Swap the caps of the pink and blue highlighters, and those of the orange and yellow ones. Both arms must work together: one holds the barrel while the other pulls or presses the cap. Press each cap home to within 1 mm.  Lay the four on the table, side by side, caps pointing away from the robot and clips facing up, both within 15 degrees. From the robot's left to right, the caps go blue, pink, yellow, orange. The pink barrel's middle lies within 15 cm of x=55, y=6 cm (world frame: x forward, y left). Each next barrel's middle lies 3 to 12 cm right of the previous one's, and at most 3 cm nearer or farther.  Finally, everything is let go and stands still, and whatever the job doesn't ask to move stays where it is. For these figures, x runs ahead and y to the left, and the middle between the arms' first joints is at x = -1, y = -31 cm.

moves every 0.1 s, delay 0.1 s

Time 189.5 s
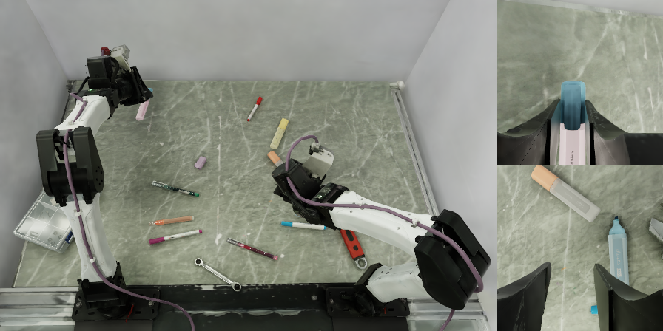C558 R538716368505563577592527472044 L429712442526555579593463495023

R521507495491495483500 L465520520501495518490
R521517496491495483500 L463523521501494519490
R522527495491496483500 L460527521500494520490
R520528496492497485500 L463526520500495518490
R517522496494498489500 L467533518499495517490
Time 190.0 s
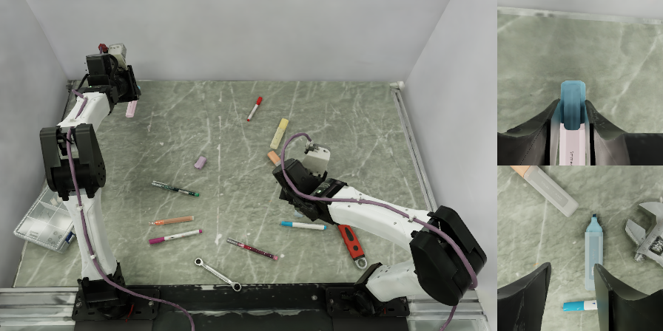C558 R543720366510569572597509477044 L418716449508557582599483502023

R514515496496499492500 L471536513499496514490
R513510497498500495500 L475536513500497512490
R512509498498501495500 L479531514501498511490
R512509498498502496500 L482522514502499508490
R511509498499502496500 L486517513503500506490
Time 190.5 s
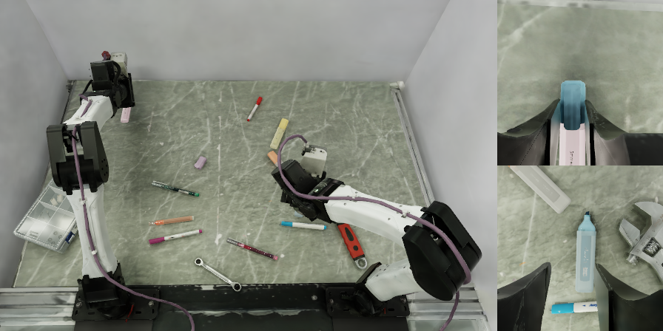C558 R544722366512571570598503480044 L410728451496561579600497507023

R510508498499502497500 L490513512504501505490
R507506498499501497500 L491513511504501504490
R504501501 L493516510503501503490
R501499502 L494521508502501502490
R501498502 L494523506
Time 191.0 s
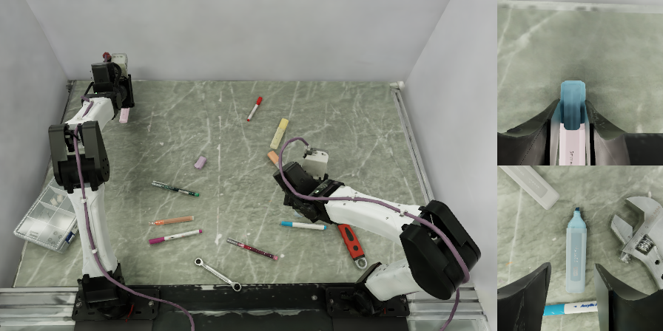C558 R547725365514572568598500479044 L409729453494559580600500508023

R501498502 L494524505
R501498502 L495521504
R500498502 L495520503
R500498501 L495520502
L495521501
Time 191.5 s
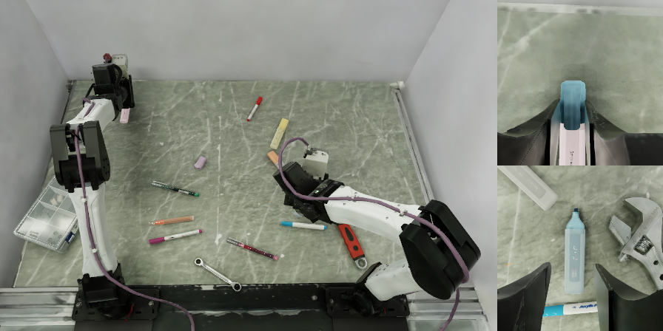C558 R547725365515572568598499479044 L408730454493558581600500508023

L495522501
L496520500
L498514499
L501505500
L502501499
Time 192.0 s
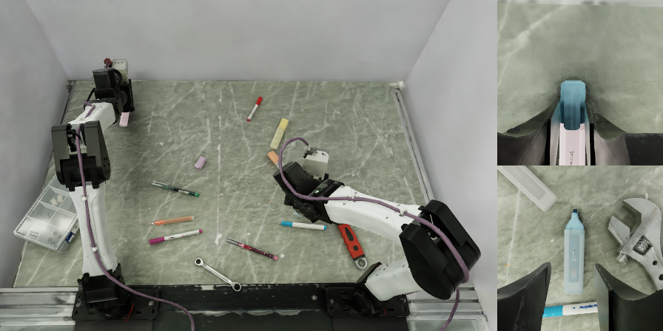C558 R547725365516571568598499479044 L407735454493558581600502508023

L503501499
L503501499
L503501499
L503501499
L503501499
L502501499
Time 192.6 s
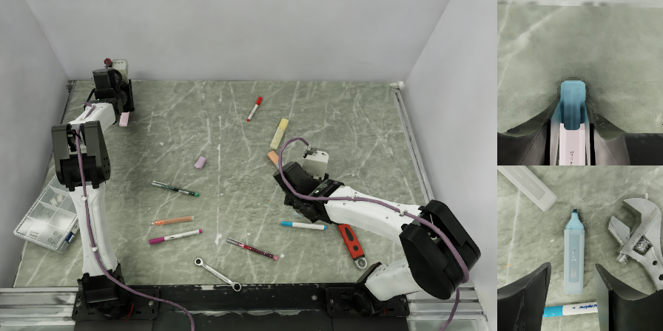C558 R547725365516571568598499479044 L407735454493558581600502507023

L502501499
L501501499
L501501499
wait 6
L500501499500500500518
L500501499499500500518
L500501499499500500517
hold
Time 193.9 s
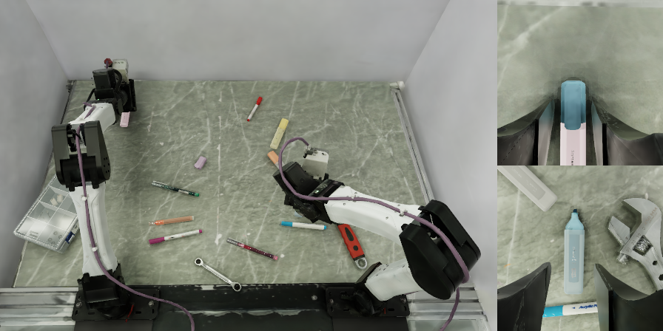C558 R547725365516571568598499479044 L407735454493558581600502507039

hold
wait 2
L500484501502500500505
L500468504504500501505
L500445506507500501500
L500422508510500501500
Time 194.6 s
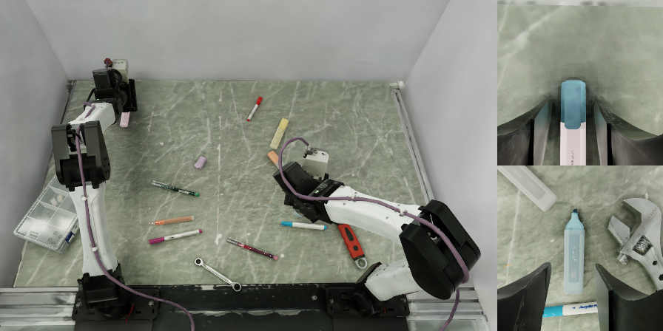C558 R547725365516571568598499479044 L407735454493559581600502507044

L499423509511500502500
L498425513514500502500
L508420504514502502500
L519419492512504501500
L517428492511504501500
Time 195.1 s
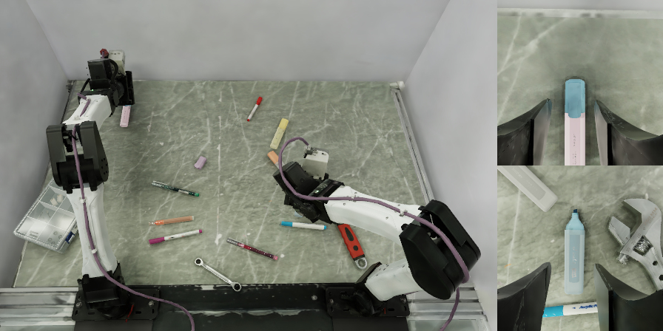C558 R547725365516571568598499479044 L407725453493559580600502507044

L526436487511506501500
L530450485510507501500
L535466477507508501500
L527468486508507501500
L527464488510507501500
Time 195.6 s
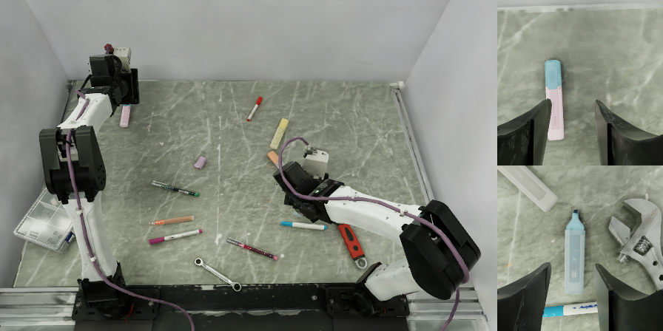C558 R547725365515571568598499479044 L417715443500560580600501500044

L528460488512507501500
L533462481512508501500
L526461490513507501500
L529460492514507501500
L529462491514507501500
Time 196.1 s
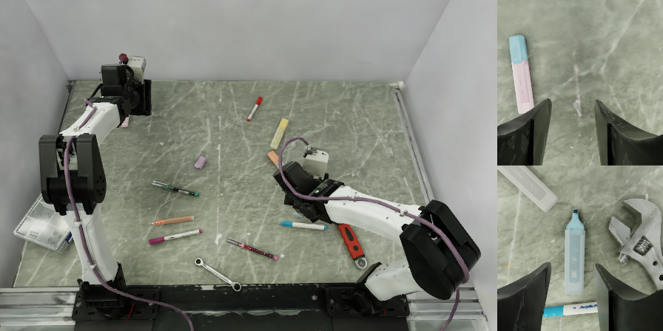C558 R547725365515571568598499479044 L429714434507562578600500491044

L533467483512508501500
L526467490512507501500
L528465491513507500500
L528467490513507499500
L533472482512508499500
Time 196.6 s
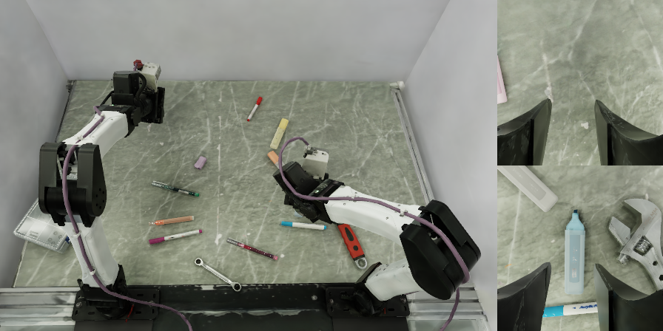C558 R547725365515571568598499479044 L439713426514561578598500483044

L527470489512506499500
L530469490513507499500
L530470490513507498500
L534474483512507498500
L527474489511506498500
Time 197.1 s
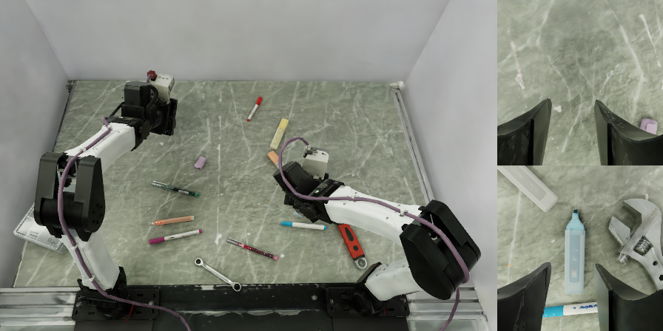C558 R547725365515571568598499479044 L450713416521561576597500474044

L528475490511506498500
L527479489511505497500
L531485482510506497500
L524482488510504497500
L526484491510504497500
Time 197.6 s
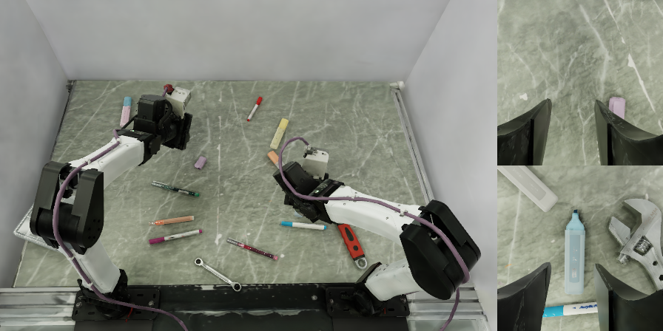C558 R547725365515571568598499479044 L461715406529562573593500464044

L524488492509502497500
L524494488508502497500
L519492492508501497500
L515493498509500496500
L508491506510498496500
